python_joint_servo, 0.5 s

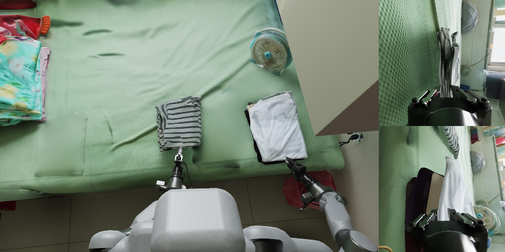R joints -75 23 -4 60 -34 33 35, 405 -511 118, 82 39 -43, 45 3 89, 21. L joints 60 -78 19 -70 -123 -30 23, 500 19 61, 96 -14 -23, 24 1 97, 21. Camera 24 -25 1504, 38 0 -92, -3 -100 -1
right.servo_j([-1.306, 0.396, -0.063, 1.050, -0.601, 0.584, 0.614])
right.gripper.move(0.021)
left.servo_j([1.054, -1.368, 0.338, -1.214, -2.140, -0.525, 0.409])
left.gripper.move(0.021)

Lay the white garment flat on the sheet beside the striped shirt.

right.servo_j([-1.303, 0.393, -0.070, 1.050, -0.599, 0.583, 0.617])
right.gripper.move(0.000)
left.servo_j([1.062, -1.356, 0.341, -1.254, -2.122, -0.546, 0.421])
left.gripper.move(0.000)
